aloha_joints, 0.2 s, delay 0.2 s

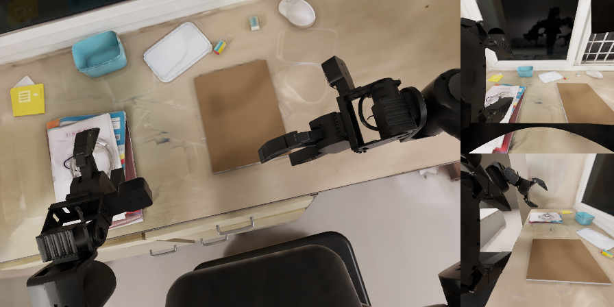R joints -14 -61 24 -118 -151 50 -36, 306 -66 165, -1 82 -57, 1 -57 -82, 108. L joints 21 54 -10 -153 -65 50 -55, 419 260 189, 84 0 -54, -54 0 -84, 108. Camera 136 -33 879, 28 6 -96, -22 -97 -12
[0.365, 0.942, -0.168, -2.672, -1.139, 0.867, -0.967, 1.00, -0.239, -1.065, 0.422, -2.055, -2.636, 0.879, -0.637, 1.00]

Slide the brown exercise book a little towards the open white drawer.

done
